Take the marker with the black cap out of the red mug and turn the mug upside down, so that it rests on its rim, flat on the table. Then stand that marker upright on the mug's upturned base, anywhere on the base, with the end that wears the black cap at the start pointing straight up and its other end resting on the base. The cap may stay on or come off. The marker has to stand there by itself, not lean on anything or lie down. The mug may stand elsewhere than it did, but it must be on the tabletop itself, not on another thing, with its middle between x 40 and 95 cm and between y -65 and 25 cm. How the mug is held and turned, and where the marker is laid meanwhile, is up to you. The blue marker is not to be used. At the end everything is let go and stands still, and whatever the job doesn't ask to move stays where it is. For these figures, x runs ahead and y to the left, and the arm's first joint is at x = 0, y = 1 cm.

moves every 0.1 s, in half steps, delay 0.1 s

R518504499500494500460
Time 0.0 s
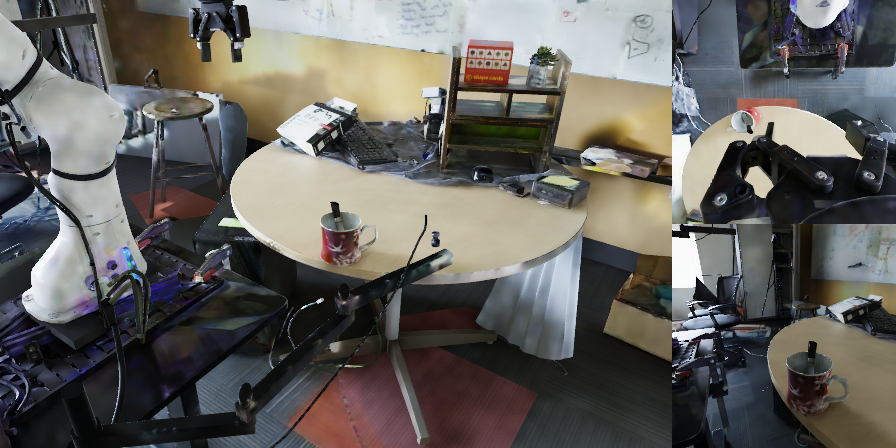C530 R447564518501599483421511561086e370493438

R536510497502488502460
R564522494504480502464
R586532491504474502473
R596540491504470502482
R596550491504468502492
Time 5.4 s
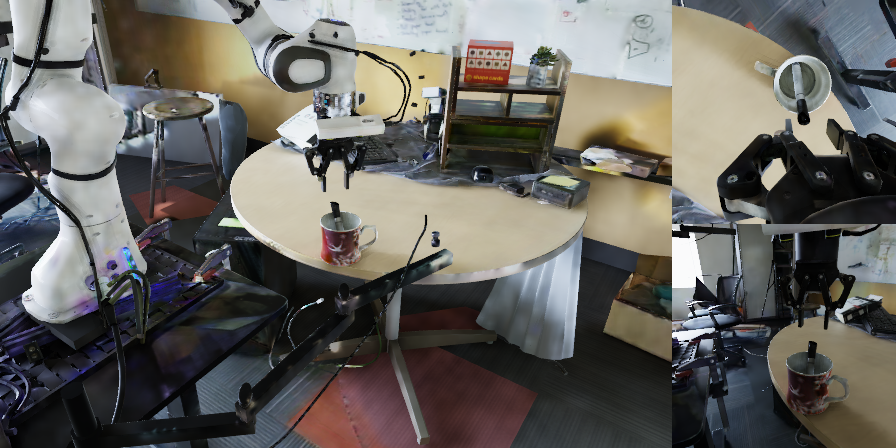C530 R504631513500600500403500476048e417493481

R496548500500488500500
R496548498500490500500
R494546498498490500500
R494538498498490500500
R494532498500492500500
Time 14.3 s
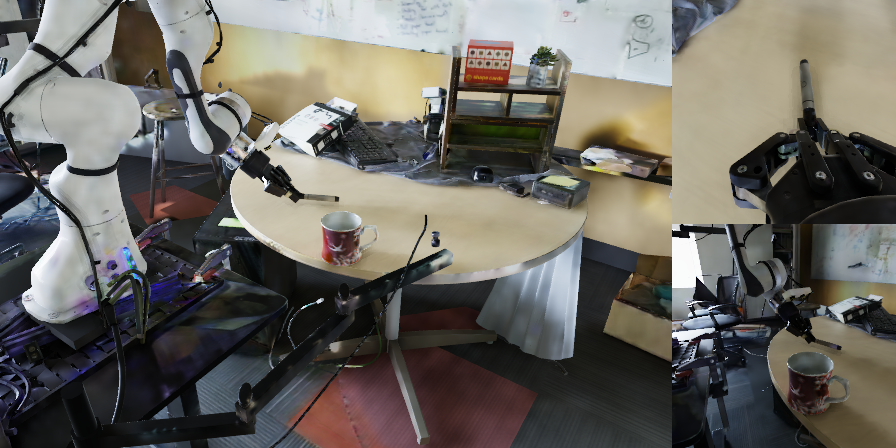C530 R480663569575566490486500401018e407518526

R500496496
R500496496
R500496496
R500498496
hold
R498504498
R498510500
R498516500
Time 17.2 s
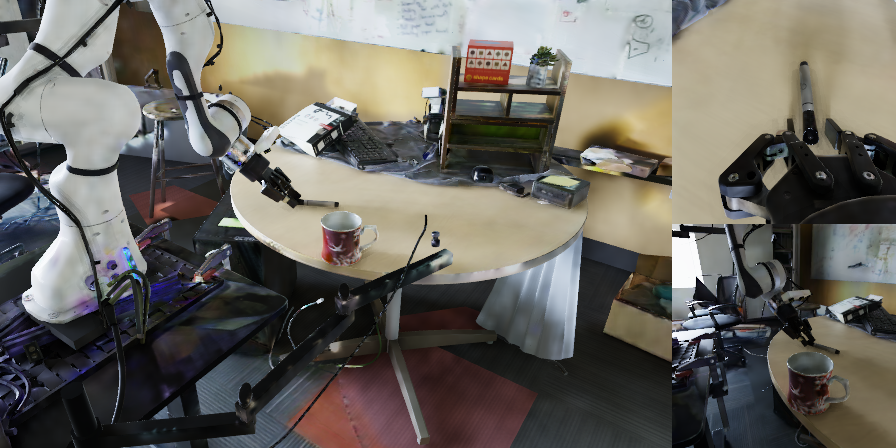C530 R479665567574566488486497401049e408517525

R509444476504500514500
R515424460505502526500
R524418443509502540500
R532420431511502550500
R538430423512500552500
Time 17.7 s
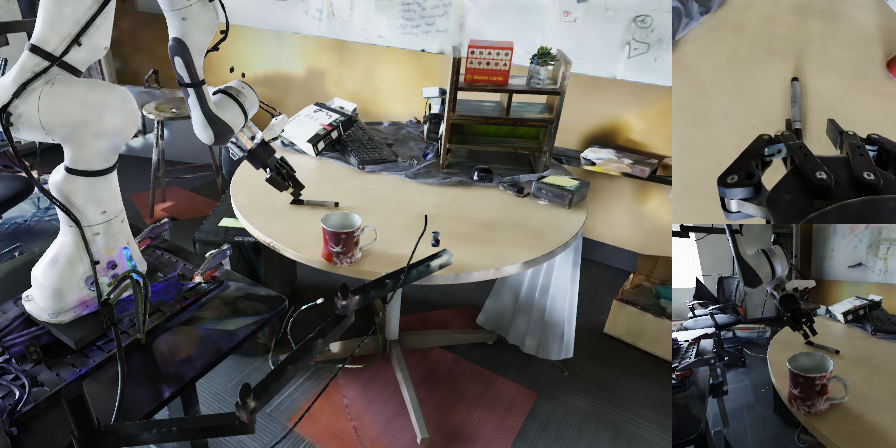C530 R484654561564576487485496401048e412509514

R538440423512500552500
R524460445511498540500
R521468451513498538500
R519474455513496540500
R515482466511496534500
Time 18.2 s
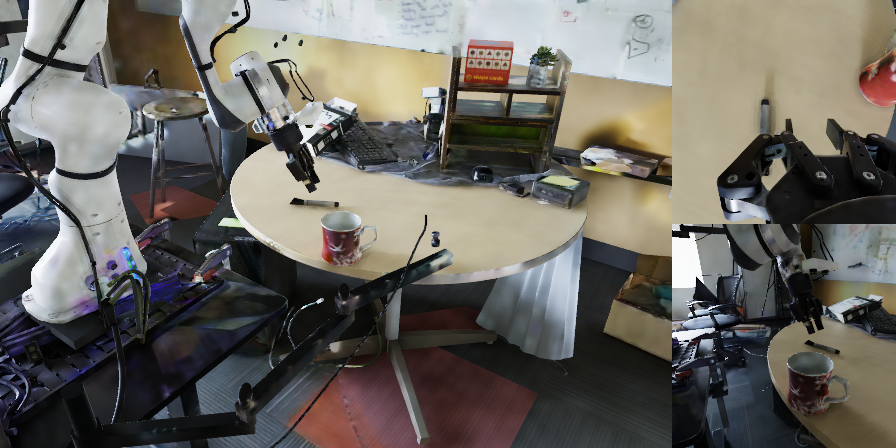C530 R493645546537592490484496401048e419499495

R527476459513496534500
R533474455513498538500
R529478463513498530500
R537478453509498532500
R542478449509498536500
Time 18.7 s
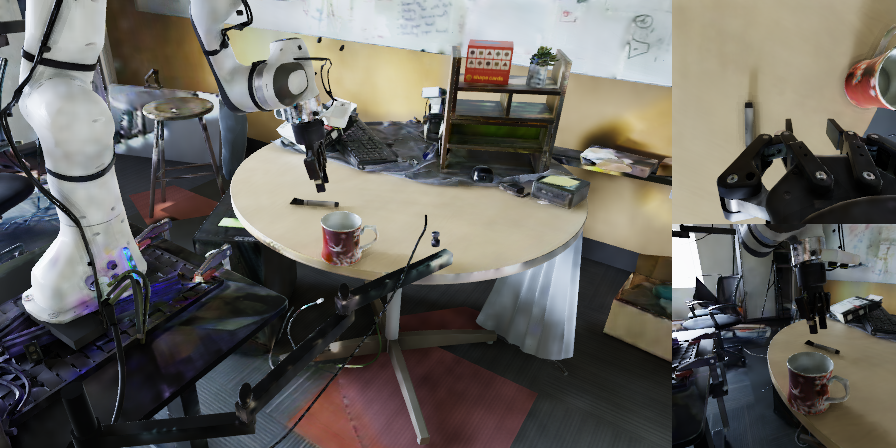C530 R498641537518598496485498401048e423497486

R537482463507500530500
R549480461507500532500
R553482458507500536500
R549488469507500532500
R559492466507502534500
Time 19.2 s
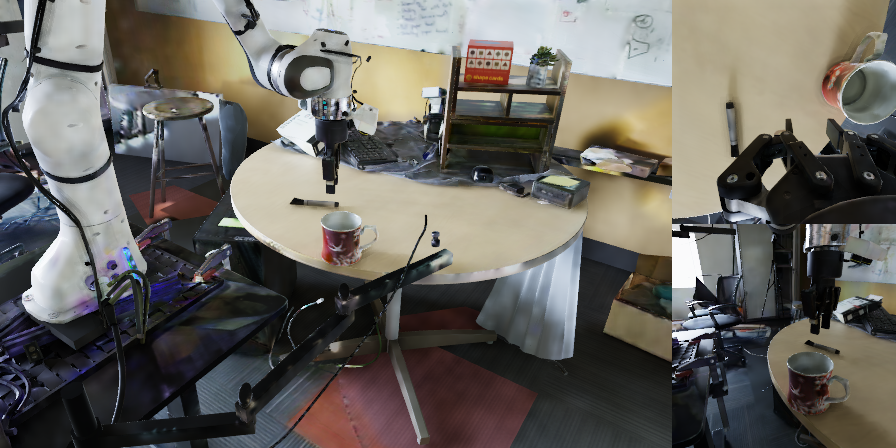C530 R503635525495600499486499401048e427497479

R563498460509502538500
R557506472507502532500
R567508464509502534500
R571510458509502538500
R563514468507502534500
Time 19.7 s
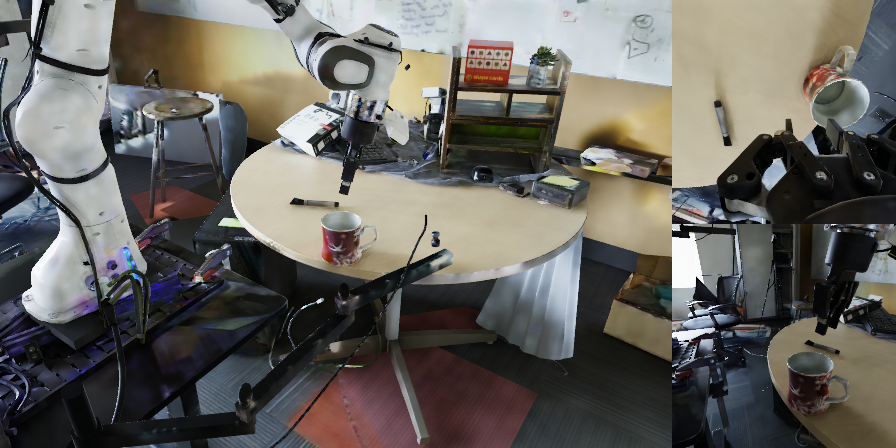C530 R510631515473596503486499401048e435501475

R571516462507504536500e607586471
R571520460507504536500e611596465
R567522462505504532500
R569530458503502530500
R561536462501502526500
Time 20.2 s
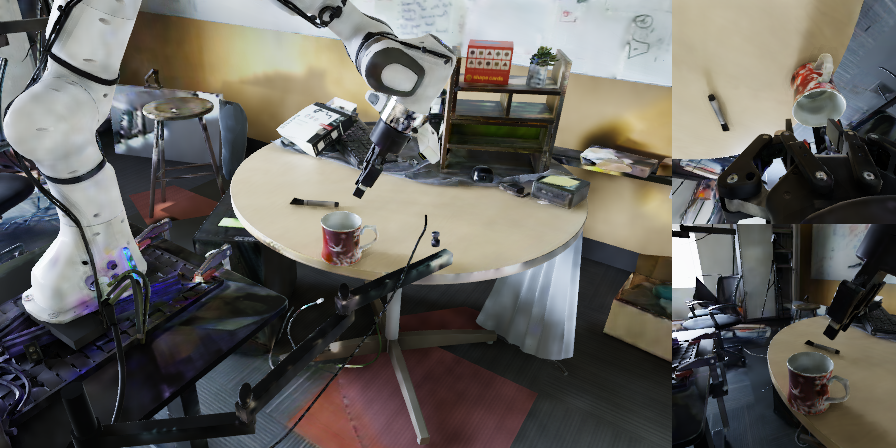C530 R517629507453588509484502401048e448511469

R555538468499500524500e583604474
R549538473497500520500e575598472
R545536475498500516500
R541536479496504512500
R537538481496504510500
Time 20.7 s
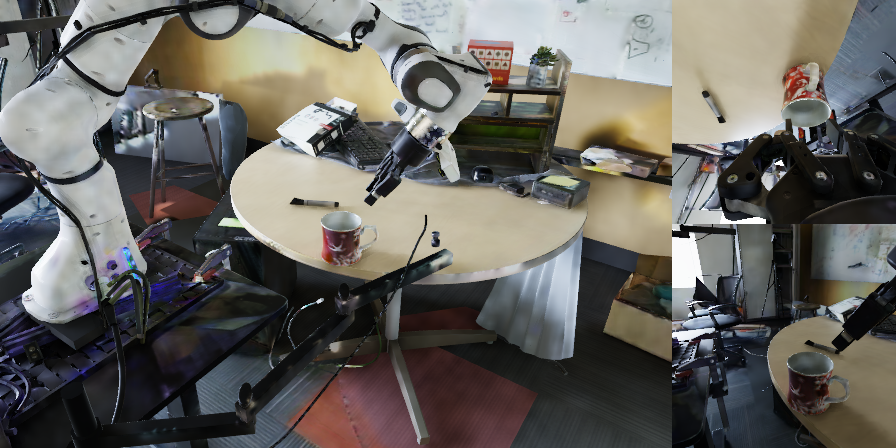C530 R522631502442581511485504401048e458523464

R531538483494504510500e545576483
R529540483494502510500e543578481
R527542483494504510500
R526540485494506508500
R522538489492506506500
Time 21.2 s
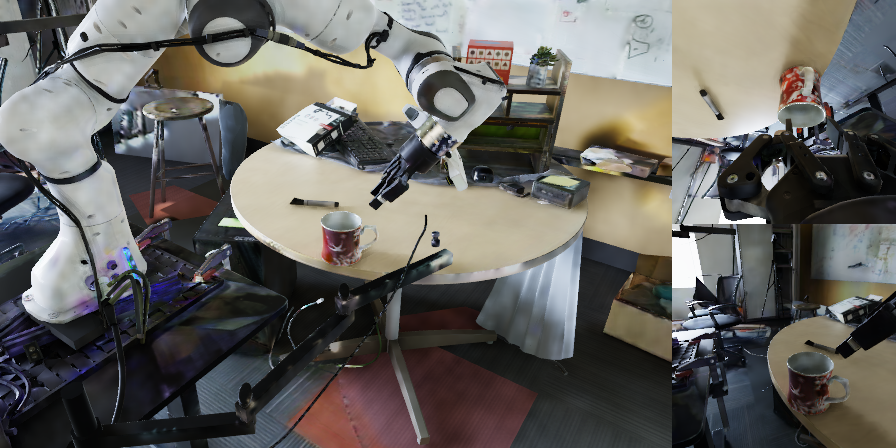C530 R524632500438577512486504401048e462529461

R518536493492504504500
R516532494490504502500
R516532494490504502500
R514530492490504500500
R512528494492504500500
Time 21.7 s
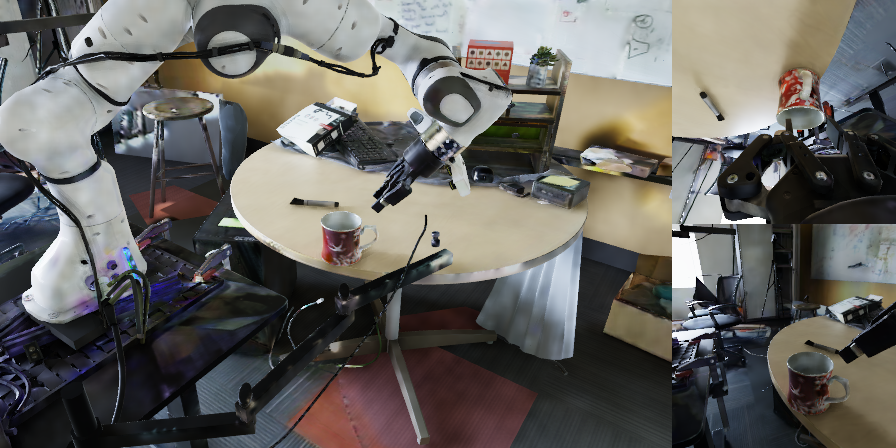C530 R525633499437577512485503401048e463533461

R508522498494502500500
R506512502
R506504502
R502496500
R500494496
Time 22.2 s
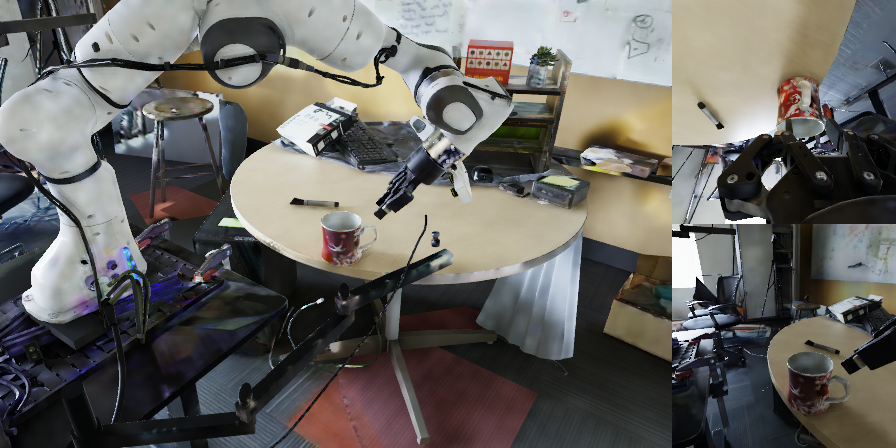C530 R527637500437577511484501401048e465536461

R498496494
R496496494
R496498494
R496496496
R496496498
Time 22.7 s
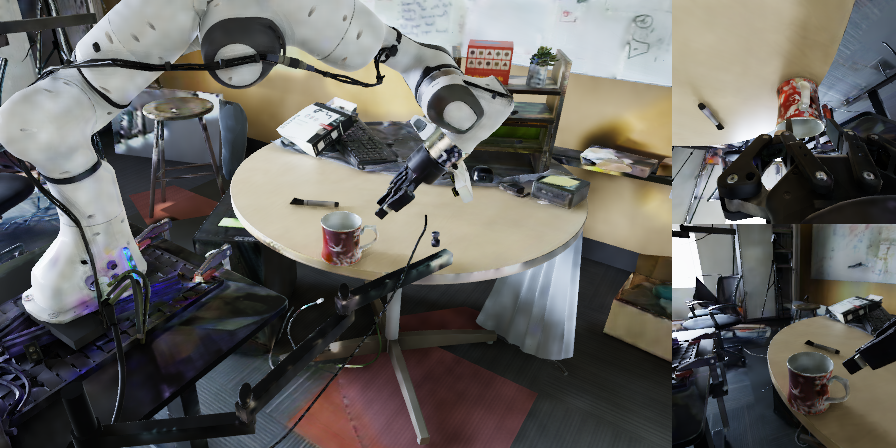C530 R527637499437577510484500401048e465536462

R496496500
R496496500
R496498500
R496498500
R496500500
R496500500
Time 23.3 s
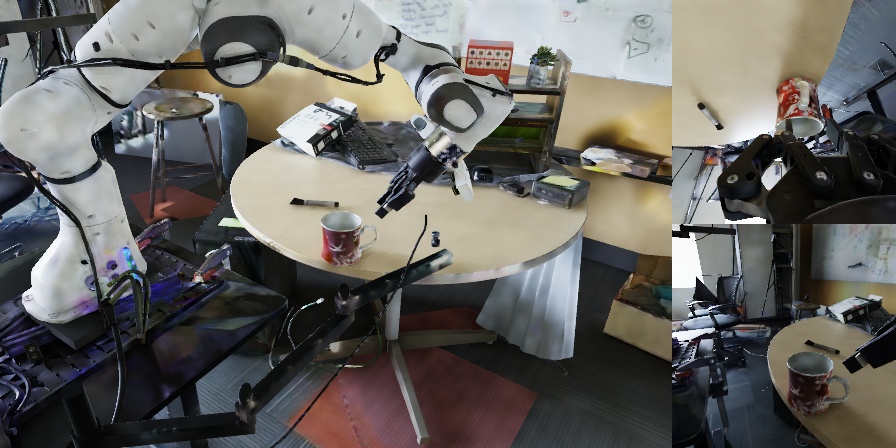C530 R527636499437577510484500401048e465535462

R496500500
hold
hold
hold
hold
hold
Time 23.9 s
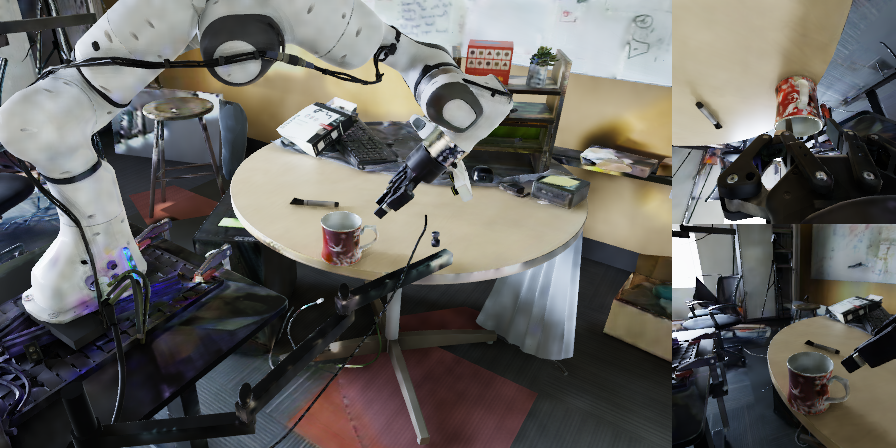C530 R526636499437577509485500401048e465536462

hold
R500512502
R500522502
R498544504
R498564506e515538482
R496576508502502500494e517542476
R494582508502502500494
R494576510502504498493
